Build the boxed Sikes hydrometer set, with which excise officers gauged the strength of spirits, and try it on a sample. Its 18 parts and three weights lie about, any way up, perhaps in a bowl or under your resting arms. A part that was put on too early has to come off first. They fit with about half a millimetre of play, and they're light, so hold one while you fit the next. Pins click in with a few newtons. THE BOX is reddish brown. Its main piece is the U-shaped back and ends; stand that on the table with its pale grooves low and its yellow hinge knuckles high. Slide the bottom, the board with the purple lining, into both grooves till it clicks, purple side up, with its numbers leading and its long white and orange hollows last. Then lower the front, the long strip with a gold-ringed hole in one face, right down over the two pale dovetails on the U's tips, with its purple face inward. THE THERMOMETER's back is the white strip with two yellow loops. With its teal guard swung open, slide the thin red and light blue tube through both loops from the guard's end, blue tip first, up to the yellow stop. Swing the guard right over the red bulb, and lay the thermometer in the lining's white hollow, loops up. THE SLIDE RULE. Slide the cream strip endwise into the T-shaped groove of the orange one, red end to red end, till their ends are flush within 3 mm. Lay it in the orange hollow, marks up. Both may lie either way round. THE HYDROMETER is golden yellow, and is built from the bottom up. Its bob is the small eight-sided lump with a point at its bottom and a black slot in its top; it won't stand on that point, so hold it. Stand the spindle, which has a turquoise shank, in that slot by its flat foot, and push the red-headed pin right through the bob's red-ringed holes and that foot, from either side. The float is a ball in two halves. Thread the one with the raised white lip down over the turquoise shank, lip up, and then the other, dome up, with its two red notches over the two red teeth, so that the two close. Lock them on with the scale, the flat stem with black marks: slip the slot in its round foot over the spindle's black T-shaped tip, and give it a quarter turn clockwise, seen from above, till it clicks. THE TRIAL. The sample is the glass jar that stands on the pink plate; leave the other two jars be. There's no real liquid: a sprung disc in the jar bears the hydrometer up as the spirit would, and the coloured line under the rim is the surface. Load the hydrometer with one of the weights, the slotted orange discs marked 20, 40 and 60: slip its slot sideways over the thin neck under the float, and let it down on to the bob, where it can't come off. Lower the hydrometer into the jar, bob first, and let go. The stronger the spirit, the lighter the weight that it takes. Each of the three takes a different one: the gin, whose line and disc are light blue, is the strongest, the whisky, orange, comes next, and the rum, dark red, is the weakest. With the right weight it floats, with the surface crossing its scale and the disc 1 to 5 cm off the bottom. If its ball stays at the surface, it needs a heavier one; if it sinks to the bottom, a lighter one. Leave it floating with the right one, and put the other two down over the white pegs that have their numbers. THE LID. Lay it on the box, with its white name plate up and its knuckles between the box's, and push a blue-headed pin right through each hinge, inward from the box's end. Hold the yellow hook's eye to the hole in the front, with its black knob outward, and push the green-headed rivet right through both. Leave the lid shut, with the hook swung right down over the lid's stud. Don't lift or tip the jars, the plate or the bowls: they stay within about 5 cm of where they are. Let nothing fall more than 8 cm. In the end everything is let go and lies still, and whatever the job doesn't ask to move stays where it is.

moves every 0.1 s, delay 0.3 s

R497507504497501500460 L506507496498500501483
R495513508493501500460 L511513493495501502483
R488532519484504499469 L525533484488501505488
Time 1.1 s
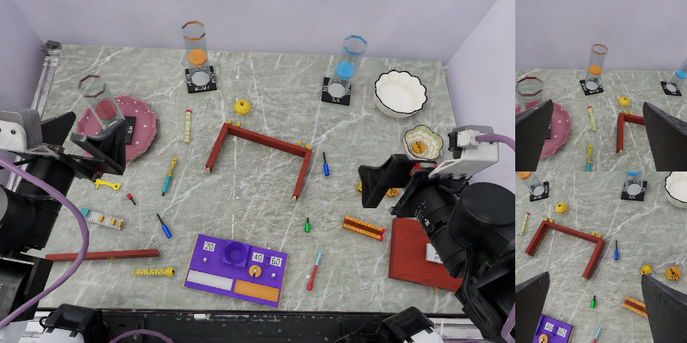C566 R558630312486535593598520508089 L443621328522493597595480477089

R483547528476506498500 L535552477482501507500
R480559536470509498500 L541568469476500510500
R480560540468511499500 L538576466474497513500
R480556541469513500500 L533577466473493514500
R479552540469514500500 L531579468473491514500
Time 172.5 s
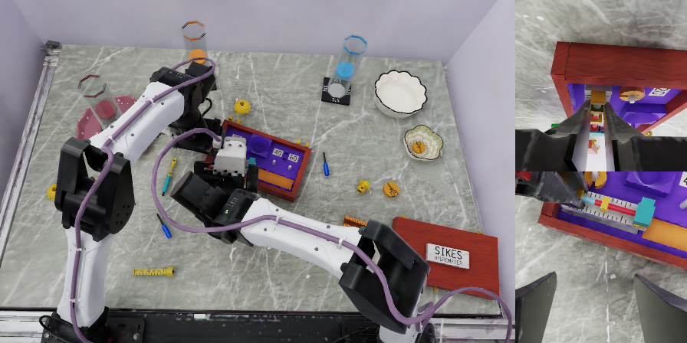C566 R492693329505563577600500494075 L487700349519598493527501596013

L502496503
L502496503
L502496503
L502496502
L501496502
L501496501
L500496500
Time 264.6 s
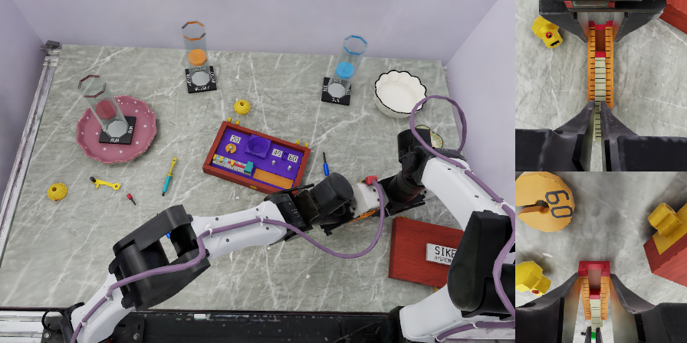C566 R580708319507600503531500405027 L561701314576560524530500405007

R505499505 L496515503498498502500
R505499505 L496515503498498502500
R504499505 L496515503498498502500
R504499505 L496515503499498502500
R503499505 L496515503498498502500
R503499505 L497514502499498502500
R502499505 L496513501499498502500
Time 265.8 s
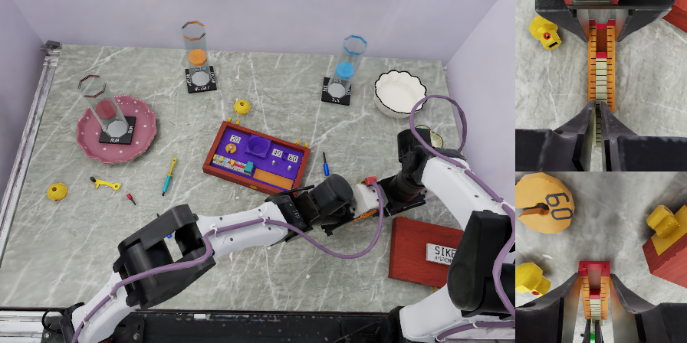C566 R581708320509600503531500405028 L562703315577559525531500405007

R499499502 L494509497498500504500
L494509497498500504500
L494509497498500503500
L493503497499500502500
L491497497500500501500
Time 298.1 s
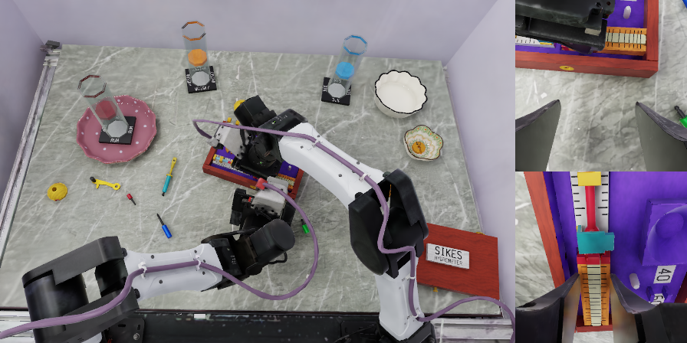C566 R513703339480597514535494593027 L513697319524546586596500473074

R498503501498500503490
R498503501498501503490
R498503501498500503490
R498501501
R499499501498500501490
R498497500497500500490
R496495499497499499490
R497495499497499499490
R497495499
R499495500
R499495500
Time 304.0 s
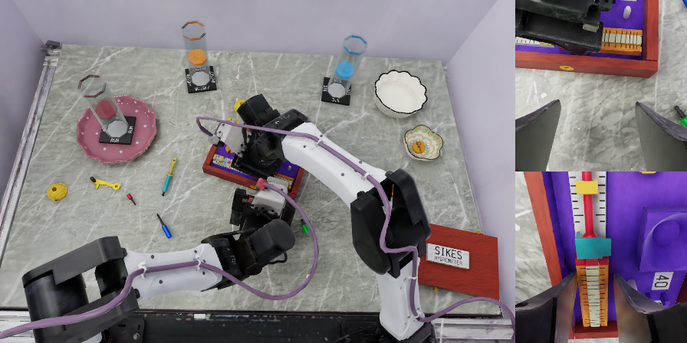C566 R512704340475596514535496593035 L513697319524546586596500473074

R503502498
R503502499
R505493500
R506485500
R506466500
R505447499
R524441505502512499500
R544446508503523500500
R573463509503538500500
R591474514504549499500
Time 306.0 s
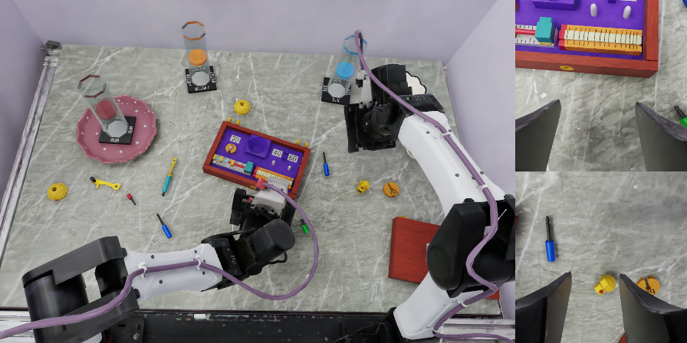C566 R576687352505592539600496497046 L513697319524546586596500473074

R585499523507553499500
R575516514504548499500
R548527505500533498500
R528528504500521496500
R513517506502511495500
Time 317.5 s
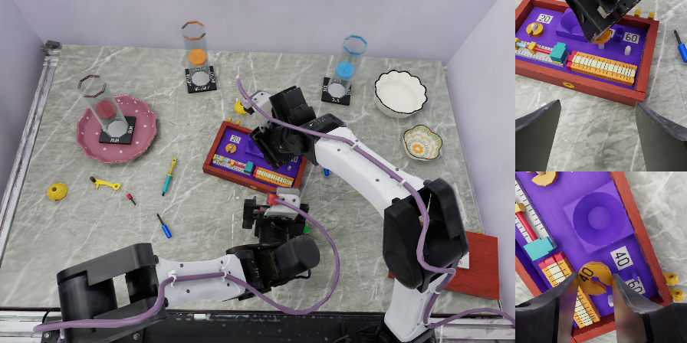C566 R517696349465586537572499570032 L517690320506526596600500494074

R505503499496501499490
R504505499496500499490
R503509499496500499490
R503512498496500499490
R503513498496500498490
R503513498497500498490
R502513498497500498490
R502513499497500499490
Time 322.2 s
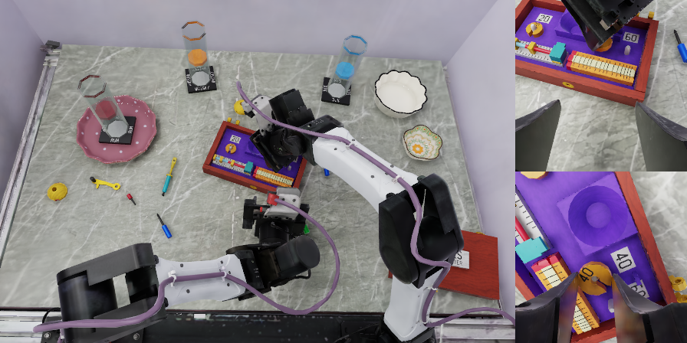C566 R518701348466587535572500570032 L517690320506526596600500493074

hold
hold
hold
R500501499500500500514 L491499501498500500495
R500501499500500500507 L483497501497500500495
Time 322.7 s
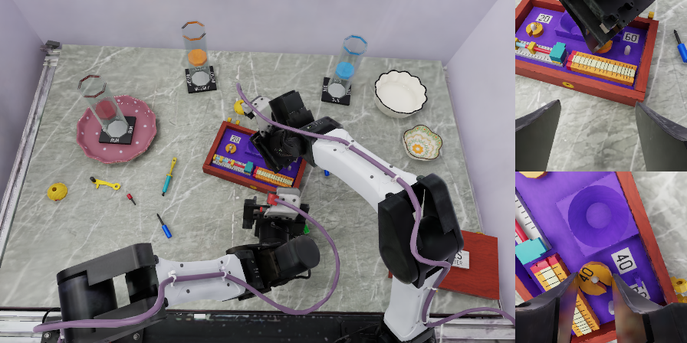C566 R518701348466587535572500570032 L517690320506526596600500493074

R500501499499500500506 L460493499492501501500
L440492496488502501500
R501492499 L420492496484502503500
R500483499 L413493495482503503500
R501464499 L413498490480505505500
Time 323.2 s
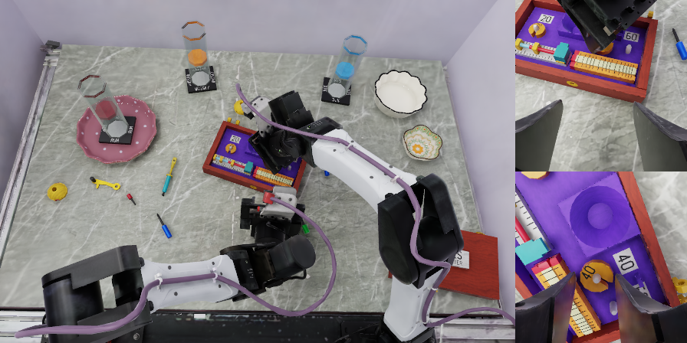C566 R518701348466587535572500570038 L511686319509530595600499490070

R501445499 L413504486478507507500
R492448521506498506500 L414507484476508509500
R486460540511497512500 L414510482475510511500
R478486560515495518500 L415512480474511511500
R469505574517493523500 L417515477472513511500
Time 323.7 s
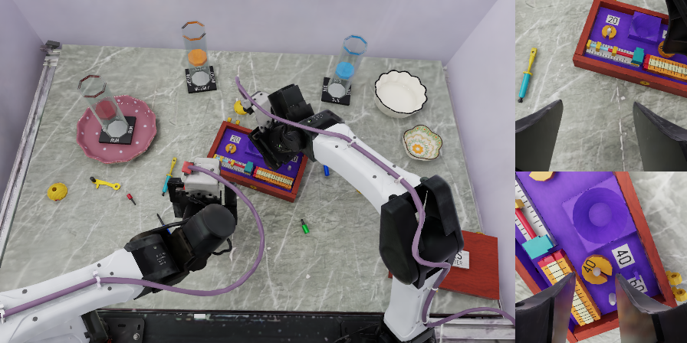C566 R517692350465587536572500570038 L477675321510545589599493492070

R464516584519492525500 L426516476472514510500
R461518584520491526500 L438511478474516508500
R463505570519491523531 L459504482480517504500
R467491559519491521531 L473503486485517502500
R475486540515493516522 L488505489489515501500
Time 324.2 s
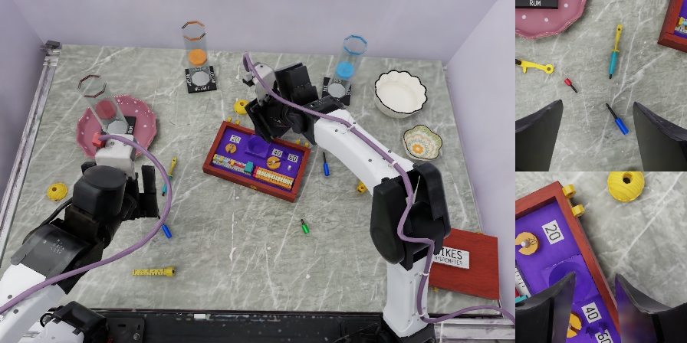C566 R510697372448572547569502573038 L441672319504566575600500495070

R482489527510494512500 L496506493492513500500
R488490518507496508500 L501505497494510500500
R492489514505497506500 L501504500496506500500
R495491511504498505500 L501503502498504500500
R496493509503498504500 L501502503499503499500
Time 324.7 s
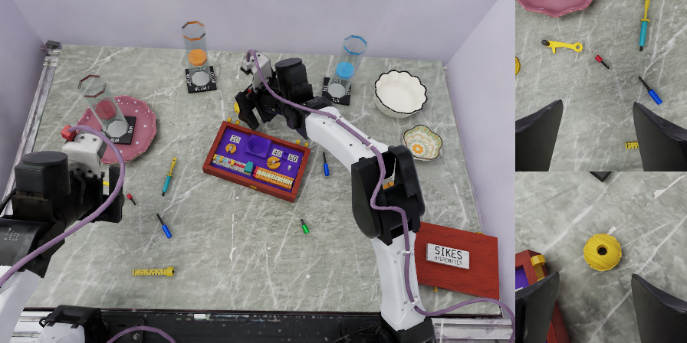C566 R503698386436555553564501577069 L433672314511575566599500484070

R496494509502498504500 L500502504
R497495508502498503500 L500502504
R498496507502498503500 L500501504
R500498505 L500500503
R501500503 L501499503
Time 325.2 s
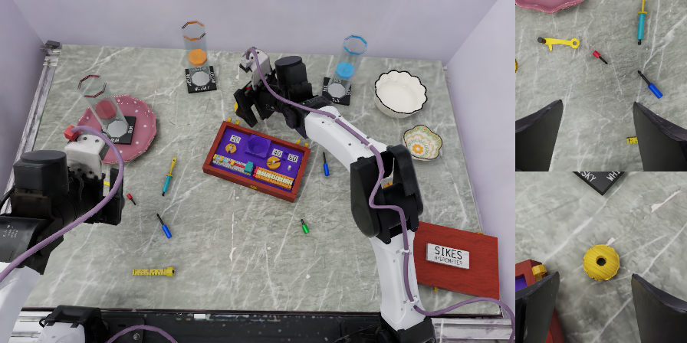C566 R501696387434552554563500578069 L433672314512576564598500481070

L500498502
L500498502
L500498502
L499498502
L499498502
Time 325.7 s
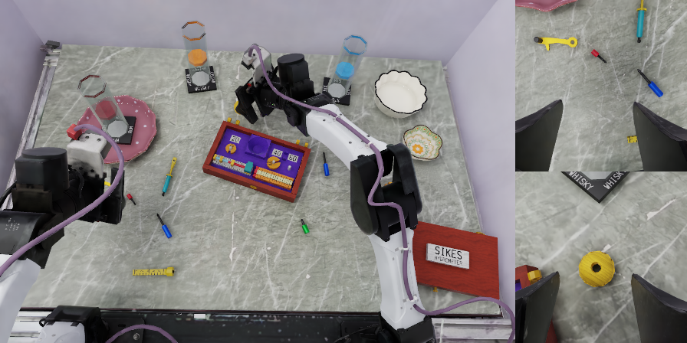C566 R501696389432550553562500578069 L433673315514577562598499480070

L500498502
L500498501
hold
hold
hold
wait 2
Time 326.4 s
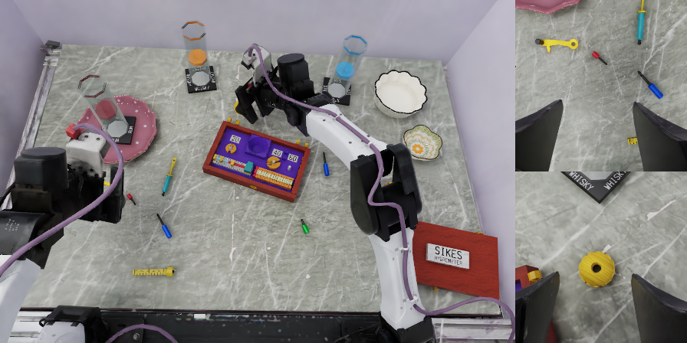C566 R501696389432550554562500578069 L433673315513576563598499480070

R500503501500496499494
R499505502500492499494
R497511502500489499500
R498520499498489499500
R498527495497491498500
R496528492496494498500
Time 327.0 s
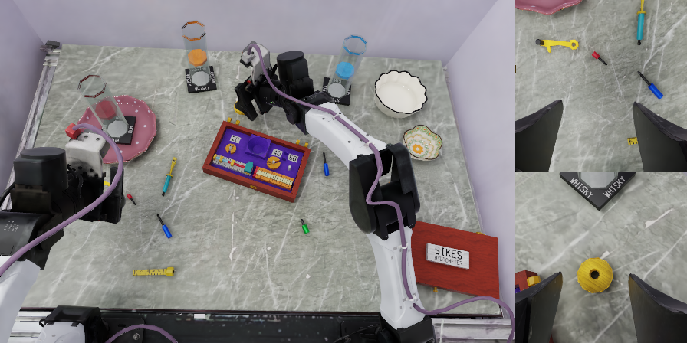C566 R500694391429548552558498581064 L433673315514576563598499480070

R495522492496496498500
R495515494497497499500
R497512496498498500500
R496511496
R496512497
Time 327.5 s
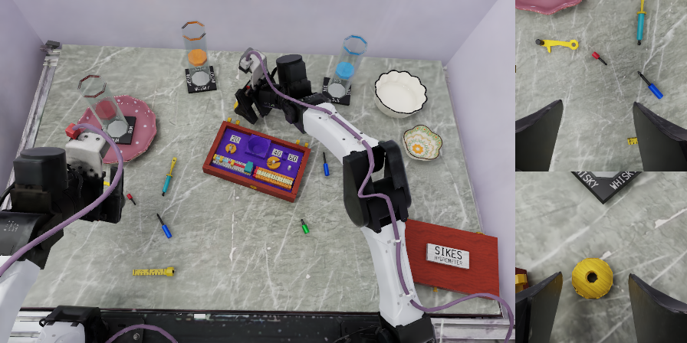C566 R500702391427550547554499584064 L433673315514576563598499480070

R496512497
R495511497
R495506497
R495502498
R495501497
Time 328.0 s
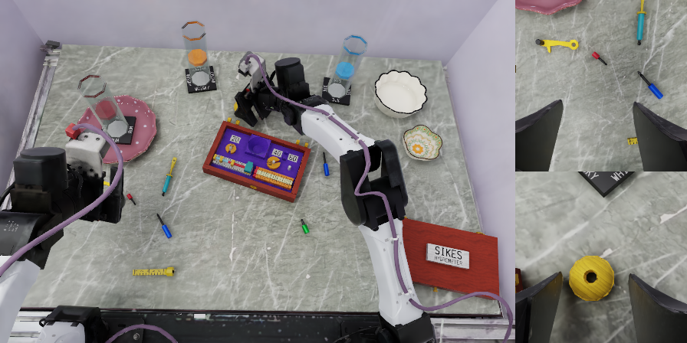C566 R499706391427551546554500584064 L433673315514576563598499480070

R495500497
R496501497
R496502496
R496502496
R496502497
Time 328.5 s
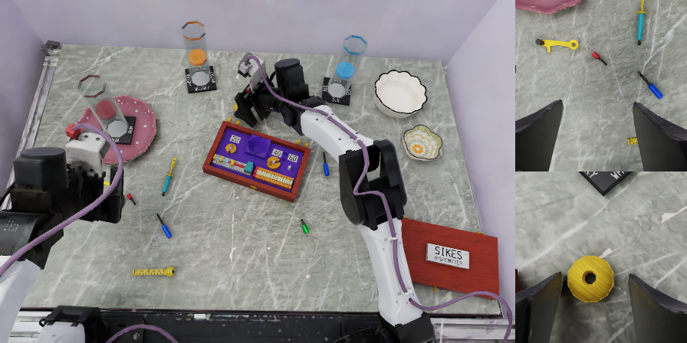C566 R499706391427550547554500584064 L433673315514576563598499480070

R497502497
R499502498
hold
hold
hold
hold
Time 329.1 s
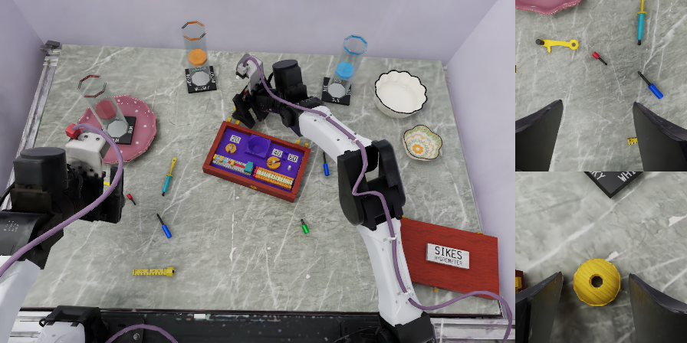C566 R498706391426550545552500585064 L433673315513576563598499480070

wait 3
R501501500500500499465
R501501500500500499465
R501501500500500499475
R501501500500500499487
R501501500500500499487
R501501500500500500487
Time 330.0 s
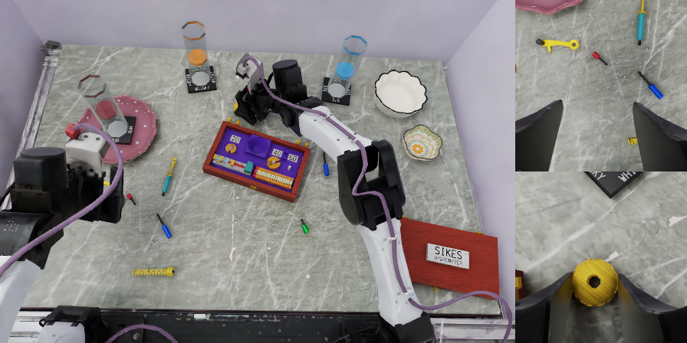C566 R498706391426550545552500585043 L433673315513576563598499480070

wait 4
R503492501 L509500500501500498500
R505483502499501500490 L518500500502499495500
R506465499497502500490 L541499500505497488500
R506446495495503501490 L562498500508496481500
R515441481483509504490 L579500499509494475500
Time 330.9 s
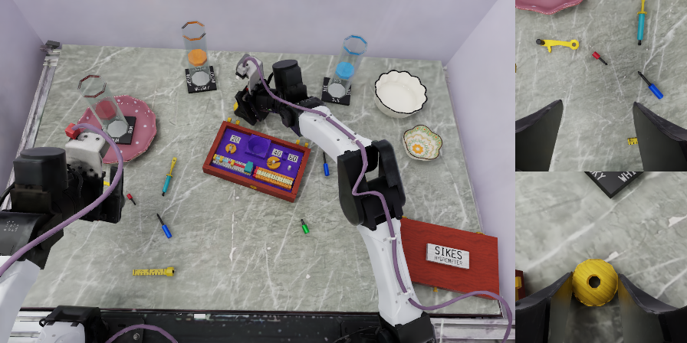C566 R498706391426550545552500585043 L434673315514576563598499480070

R525437468471515507490 L584503500509490471500
R534439455459521510490 L586501504510487469500
R540451444450524512490 L586498508511484467500
R543468433442526512490 L586494511512483466500
R542481426436526512490 L586494513512483465500
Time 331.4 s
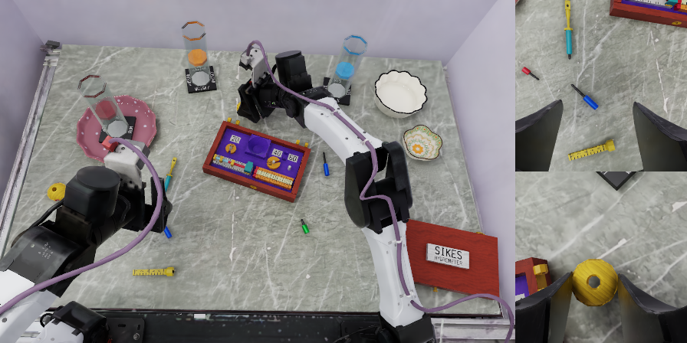C566 R502695385429557541559518578043 L464671310534564569594477475070

R540484422434526512490 L586492514513483464500
R538480421435526513490 L586488513514483463500
R537473421436526513490 L586483513515484462500
R536467423437526514490 L586478512516484461500
R535464425438526514490 L578473515515486463500
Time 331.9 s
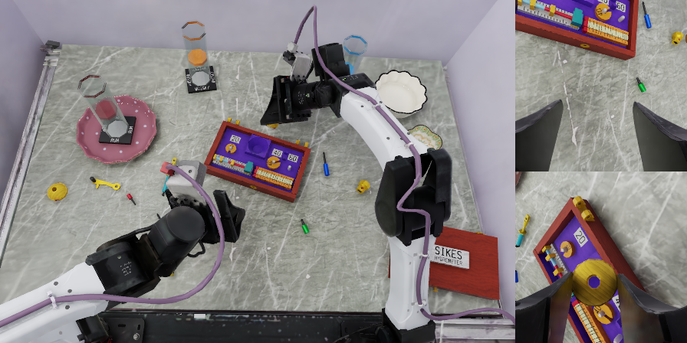C566 R518688364430568522571565528043 L500674309546544577584449479070

R534465424437526514490 L571465519514487464500
R531467428440524514490 L548464526511489471500
R527467433444523513490 L529470531508492479500
R518469446454518511490 L512480526505494487500
R512471457464514510490 L505489519503497492500
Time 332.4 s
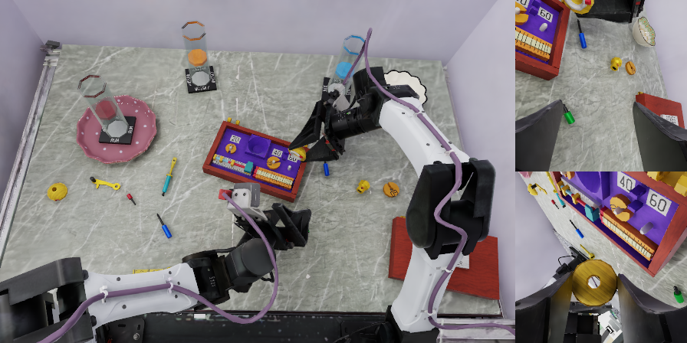C566 R533682341423563500557570457043 L531674311547519586566427480070

R505473468474509508490 L500497513501497496500
R502477475480507507490 L500500507
R499480480485505505490 L501501504
R498482484489504505490 L500502503
R498483486491503504490 L499504503
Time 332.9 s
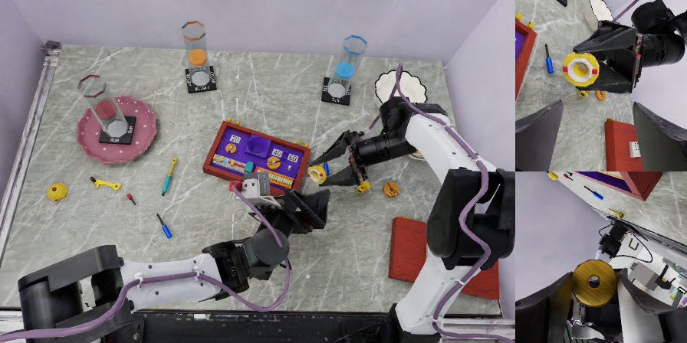C566 R540678329417555492542553426043 L535669317546511588558421479070

R498483488492502504490 L499504502
R499484488493502503490 L499504502
R499484488493502503490 L498502502
R499486490494502503490 L498501502
R499490493495502502490 L498500501
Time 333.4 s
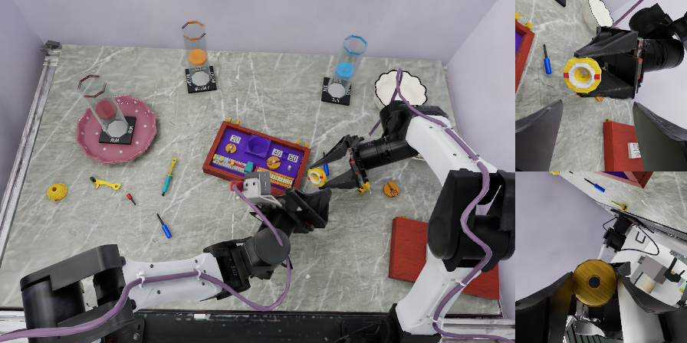C566 R539677327416553491540551423043 L535669317546511588558421480070

R500496496496501501490
hold
R500502500
R500503501 L499502500
R500503501 L499502500
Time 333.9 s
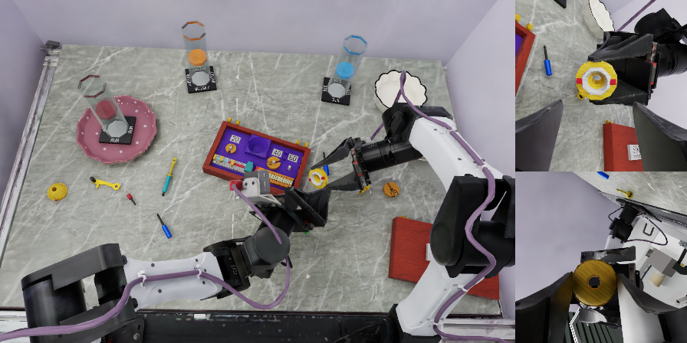C566 R539673325414550490537548420043 L535669318545510589557420480070

R500503501
R500503501
R500503501
R500502501
R500502501
R500502501
R500502501
R500502501
R500502501
R500502501
R500502501
R500502501
R500502501
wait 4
L503500507499502501493
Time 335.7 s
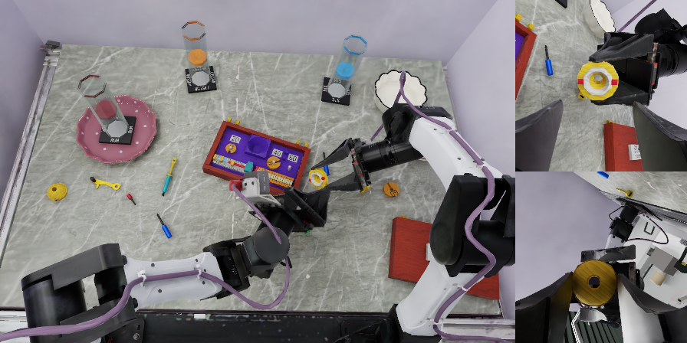C566 R539673325414550490537547420043 L535669318545510589557421480070

L504500512499503502493
L505500513499503503495
L510499511499504502500
L514496507499504502500
L515495506500504501500
L514496507500504502500
L511496506500503501500
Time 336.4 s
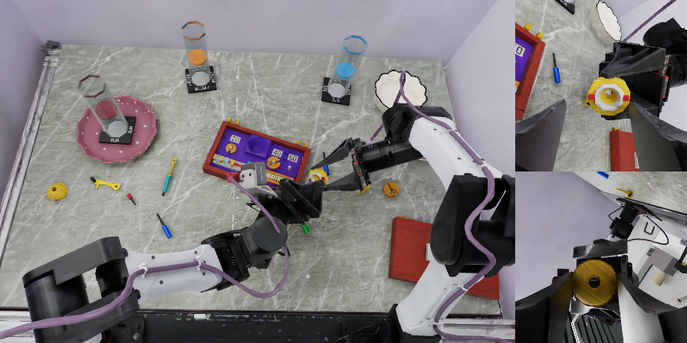C566 R539673325414550490537547420043 L534670322544512589559421482064

L511496506500503501500
L511496506500503501500
L512495506500503501500
L510495504500503501500
L509495502500503501500
